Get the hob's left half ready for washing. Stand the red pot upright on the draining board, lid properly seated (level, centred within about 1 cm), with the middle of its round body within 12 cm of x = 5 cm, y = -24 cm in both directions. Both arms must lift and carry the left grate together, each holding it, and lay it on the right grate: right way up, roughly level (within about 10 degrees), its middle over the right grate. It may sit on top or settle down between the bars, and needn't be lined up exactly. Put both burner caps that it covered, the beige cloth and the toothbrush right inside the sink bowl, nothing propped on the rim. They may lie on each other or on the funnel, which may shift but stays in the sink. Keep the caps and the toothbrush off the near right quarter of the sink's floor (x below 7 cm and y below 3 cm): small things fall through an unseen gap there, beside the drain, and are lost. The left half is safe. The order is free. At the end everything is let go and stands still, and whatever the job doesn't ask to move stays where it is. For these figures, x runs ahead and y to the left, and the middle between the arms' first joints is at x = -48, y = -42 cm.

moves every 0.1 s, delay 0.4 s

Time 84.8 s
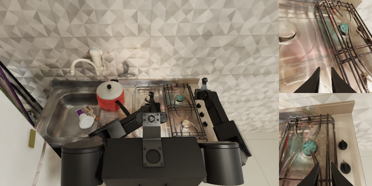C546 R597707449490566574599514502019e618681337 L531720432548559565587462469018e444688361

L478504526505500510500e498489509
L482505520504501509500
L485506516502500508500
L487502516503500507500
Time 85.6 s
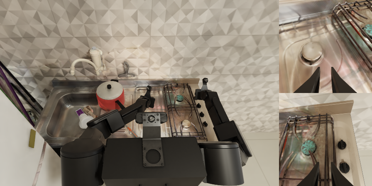C546 R598707448490566574599514501019e618681337 L521722448537561570591490460018e443678370

L492500510502501504500
L491500511502500504500
L492500509502499504500
L494500506
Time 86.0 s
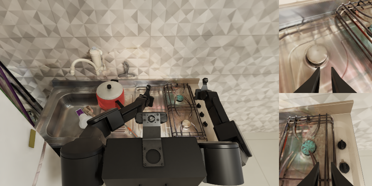C546 R598707448490566574599514501019e618681337 L519723451536561571591494459018e443677371

L497500503
L498499503
L498499503
L498499503
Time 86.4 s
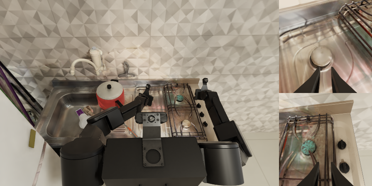C546 R598707448490566574599514501019e618681337 L517723453534561571591498458018e443675372

L499499502
hold
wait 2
L504506509498502501540
L508512518496503502540
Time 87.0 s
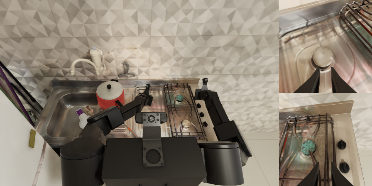C546 R598707448490566574599514501019e618681337 L516723454533561572591499459018e443674373

L507517525495501503540
L510518521495502502540
L506520517495501502532
L499519514496499503516
L497514511497499502500
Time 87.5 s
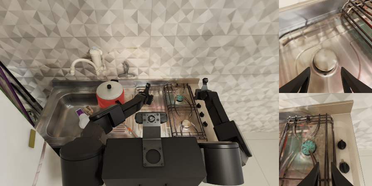C546 R598707448490566574599514501019e618681337 L517726459534564569589501455058e447672375

L498512506
L497511502
L498511499
L501511498
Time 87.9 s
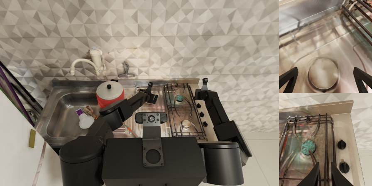C546 R598707448490566574599514501019e618681337 L521732465535568564588501452094e460667379

L503510498
L504509498
L501507499
L501504500
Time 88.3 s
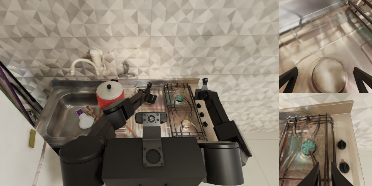C546 R598707448490566574599514501019e618681337 L519735467534569564588501452095e464665379

L502501500
L504499500
L506498499
L506499498
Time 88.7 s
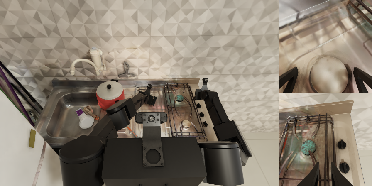C546 R598707448490566574599514501019e618681337 L518738466534569564588501452095e468665379

L507499498
L506499498
L505499498
L502500499
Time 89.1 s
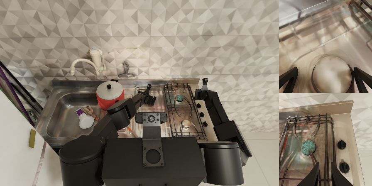C546 R598707448490566574599514501019e618681337 L518739467533569564588501453095e469664379

hold
hold
L500500499499500500460
L500500499499500500460
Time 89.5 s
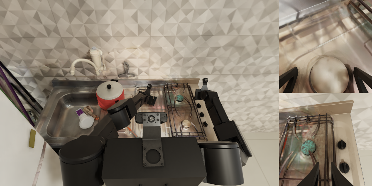C546 R598707448490566574599514501019e618681337 L519739467534569564588500453095e469664379

L501499500500500500460
L500500500500500500460
L497502501500500501460
L497502501499500501460
L496501501500499501460
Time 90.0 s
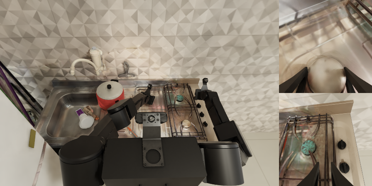C546 R598707448490566574599514501019e618681337 L520738466535569563588500452059e469664379

L498500501
hold
hold
hold
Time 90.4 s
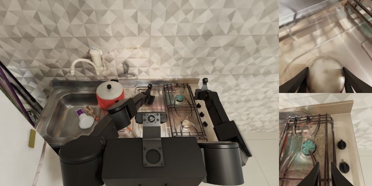C546 R598707448490566574599514501019e618681337 L520738466535569563588500452056e470664379

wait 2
L498493497
L497485494
L491471483
L486466472
L491461462501504497490
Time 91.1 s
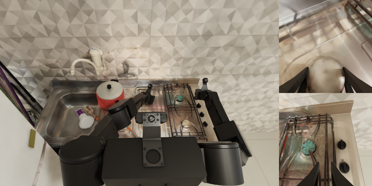C546 R598707448490566574599514501019e618681337 L520738466534569563588500452056e470664379

L495456460501505496490
L504463467502506496490
L504473477502504497490
L502489487
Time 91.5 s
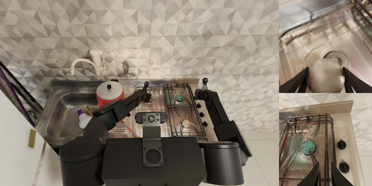C546 R598707448490566574599514501019e618681337 L511728461529571564590502456056e449668378

L502497493
L498502497
L498502498
L498501498
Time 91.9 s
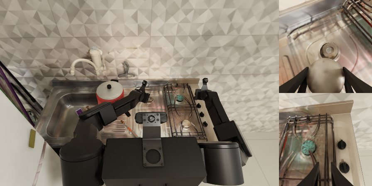C546 R598707448490566574599514501019e618681337 L509717452533570564588501453056e434668374

hold
hold
hold
hold
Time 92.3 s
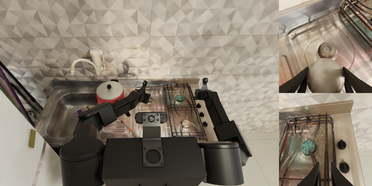C546 R598707448490566574599514501019e618681337 L510716450534569563588500452056e433669374

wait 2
L500499501e499501499
L500494502502499499490e499503498
L499488504503498497490e498507495
L498482505504497495490e498511492
L494477508505495493490e498514490
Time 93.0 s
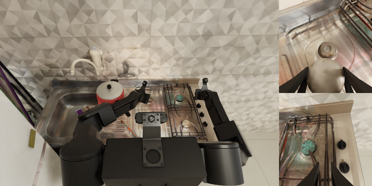C546 R598707448490566574599514501019e618681337 L509716450534569563588500452056e433669373

L490472510506493493490e498517488
L483468512507491492490e499519485
L476466513508489491490e499522483
L465466512508487492490e499523480
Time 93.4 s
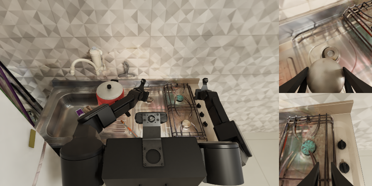C546 R598707448490566574599514501019e618681337 L508712452534566567589500455056e432672372

L455468510508485492490e500525478
L445469507508482492490e501526475
L433474502507480493490e502526473
L424479496507478494490e503525472
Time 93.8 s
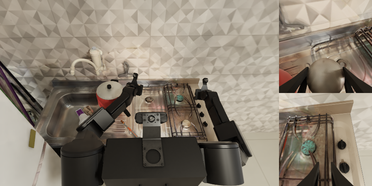C546 R598707448490566574599514501019e618681337 L494698458526553580596498470056e430680364

L415485489506476495490e503525470
L411491480504475497490e505524470
L408496472503474498490e506522469
L410500463502475498490e506520469
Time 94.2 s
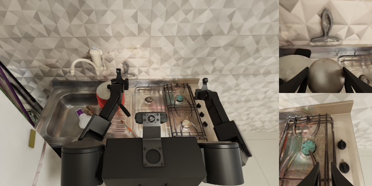C546 R598707448490566574599514501019e618681337 L471688461508543590600495494056e429689355

L414504456501475499490e507518470
L420506450500475500490e508516472
L430508449499478500490e508514474
L440508450499480500490e508512477
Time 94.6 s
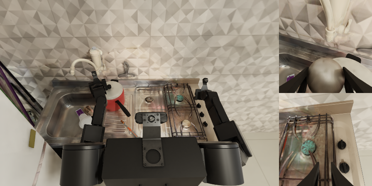C546 R598707448490566574599514501019e618681337 L431683453473537589595494531056e429698343

L450507452498482501490e507509480
L464506460498486500490e507507484
L477505471499491500490e507506489
L489504484500495500490e506504494
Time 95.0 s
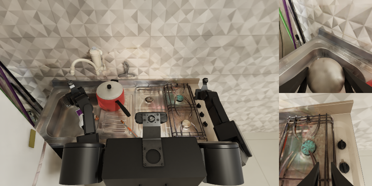C546 R598707448490566574599514501019e618681337 L392686430439536571575497566056e431705330

L499504495e505502498
L505503501
L505502502
L505502502
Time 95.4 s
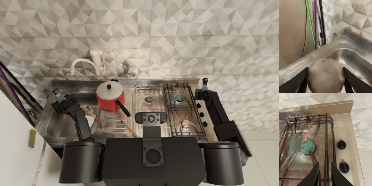C546 R598707448490566574599514501019e618681337 L376687414426536557561501579056e432707324

L505502502
L505502502
L504501502
L502500501
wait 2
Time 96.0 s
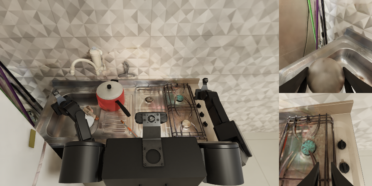C546 R598707448490566574599514501019e618681337 L376688413426537556561501580056e433708323

L499509502498500498490
L497518503497500496490
L495531504495500493490
L492542504492500490490
L492543504492500490490
L491542504492500491490
L490542504492500491490
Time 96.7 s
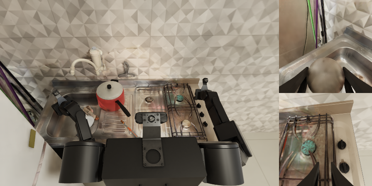C546 R598707448490566574599514501019e618681337 L376690414427539556561500579056e433708323

L490542505492499491490
L491527505495499494490
L490523507496499494490
L488528506495499493490
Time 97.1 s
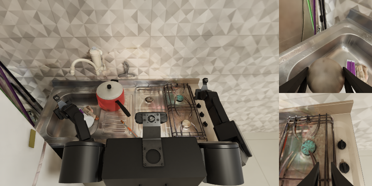C546 R598707448490566574599514501019e618681337 L375706415433553552561500579056e434708323

L486536506493499491490
L489527503495500494490
L489526504495499495490
L489530505495499493490
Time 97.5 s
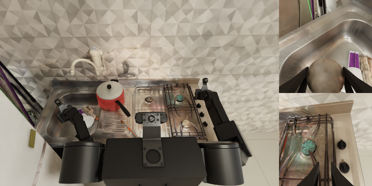C546 R598707448490566574599514501019e618681337 L374718416438562548561500579056e433708324

L489537506494499491490
L490526502495499495490
L491527502497499496490
L490530505498499496490
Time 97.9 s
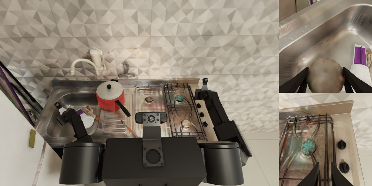C546 R598707448490566574599514501019e618681337 L372731417444571543562500579056e431706327

L489538503496499495490
L491527502497499496490
L493525500498499497490
L493523503
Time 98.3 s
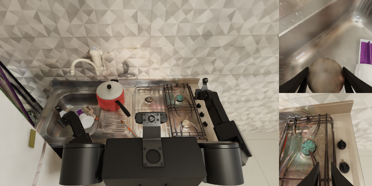C546 R598707448490566574599514501019e618681337 L369743418448576540562500579056e429704330

L493523502
L494520502498499498490
L494516502
L495510501
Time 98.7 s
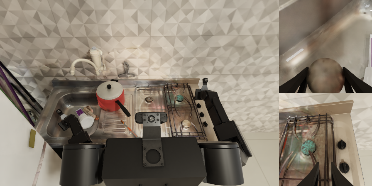C546 R598707448490566574599514501019e618681337 L367754419450577539562500579056e426702334

L495507501
L494506501
L494506502
L494505502
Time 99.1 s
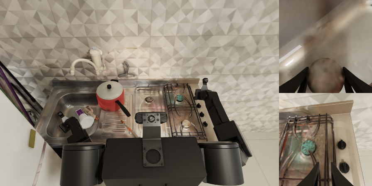C546 R598707448490566574599514501019e618681337 L367761420450578538562501578056e424699337

L494506502
L495505502
L496502501
L496499501
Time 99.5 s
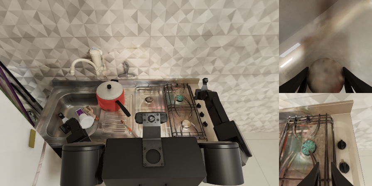C546 R598707448490566574599514501019e618681337 L366764420450578538562501578056e423698339

L496498501
L495498501
L495498501
L496497502
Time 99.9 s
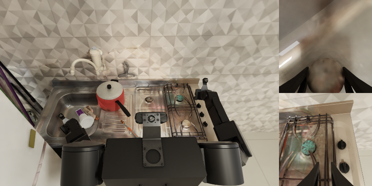C546 R598707448490566574599514501019e618681337 L366767420451578538562501578056e421696341

L498498502
hold
hold
hold
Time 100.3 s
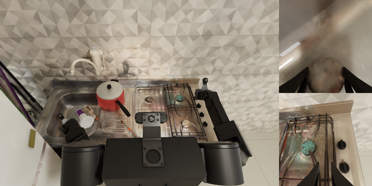C546 R598707448490566574599514501019e618681337 L365767420451579537562501579056e421695341

hold
hold
hold
hold
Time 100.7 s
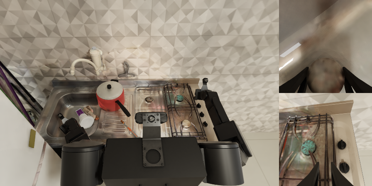C546 R598707448490566574599514501019e618681337 L365766420451579537561501579056e420695341

hold
L500499500500500500517
L500499500500500500517
L500499500500500500515
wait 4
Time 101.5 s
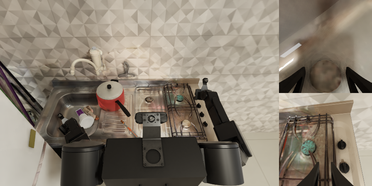C546 R598707448490566574599514501019e618681337 L365766420451579537561501579069e420695341

L501491499501500501500
L502483499
L501464498503500504500
L511458496503501504500
L511448498505502506500
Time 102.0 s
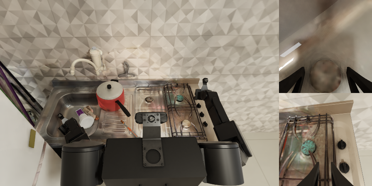C546 R598707448490566574599514501019e618681337 L365766420452579537561500579071e421695341

L508443500505502507500
L505453501505501506500
L506468501503501504500
L508490498
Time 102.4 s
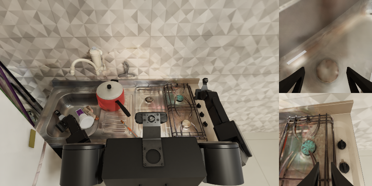C546 R598707448490566574599514501019e618681337 L365752419450578538560499580071e425701335

L508502498
L508508497
L507508497
L507508498
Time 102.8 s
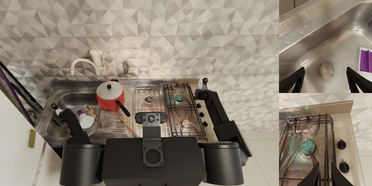C546 R598707448490566574599514501019e618681337 L365735419446573542560499580071e427703331

L505506498
L502503499
hold
hold
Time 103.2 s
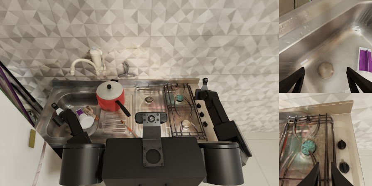C546 R598707448490566574599514501019e618681337 L366735419446573542560499580071e427703330

hold
L505499502500503502500e500501497
L518494508501511505500e500504489
L540488515502521509500e500507479
L567484518504531511500e499509470
L600485517504541510500e500510463
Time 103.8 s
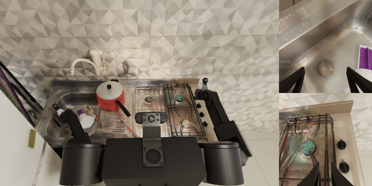C546 R598707448490566574599514501019e618681337 L367736419446573542561500579071e428704330

L629489504504547508500e501510458
L654491485505551504500e502509456
L668490460505552500500e503507454
L602490469504530498500e502503473
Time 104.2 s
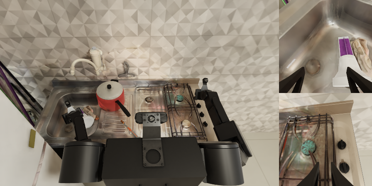C546 R598707448490566574599514501019e618681337 L382733424452567557580507560071e427706322

L597485458504529495500e502502475
L613478440505537492500e500500473
L626474416504540490500e500499464
L591480421501530491500e501499469
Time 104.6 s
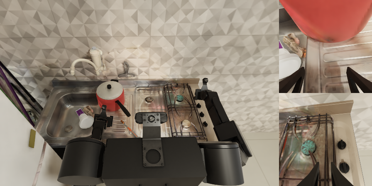C546 R598707448490566574599514501019e618681337 L441733419498563578599513492071e428710305

L551479456503517493500e501499485
L517484488503505496500e500500496
L503492500
L499496503
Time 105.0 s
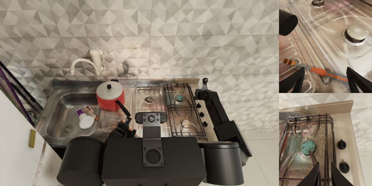C546 R598707448490566574599514501019e618681337 L486728395540559570585505447071e429710293

L499496503
L499496503
L499496503
L500497503
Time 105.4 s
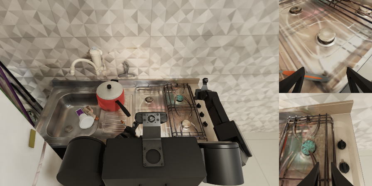C546 R598707448490566574599514501019e618681337 L499724383554555564576501435071e430710289

L500497502
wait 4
L506502508497500503524
L513505516495500505524
L522504527494501506514
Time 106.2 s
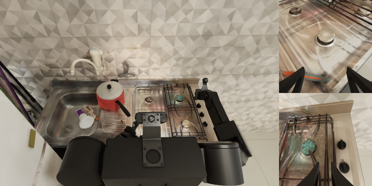C546 R598707448490566574599514501019e618681337 L499724383554555564576500435071e430710289

L524512528491501508500
L521514525492500508500
L522515524491500508500
L523517524489501509500
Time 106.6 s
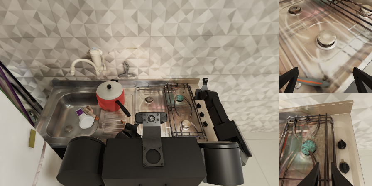C546 R598707448490566574599514501019e618681337 L501723385552558562577500436093e432711292

L522514525491501508500
L519514524493500507500
L515518517492500507500
L513519514492501507500e508492530
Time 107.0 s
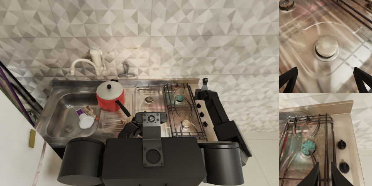C546 R598707448490566574599514501019e618681337 L511726396545572553576500435095e444713309

L510515513494500506500e503491528
L506512510496501505500
L501515504497501504500
L500516499497500502500
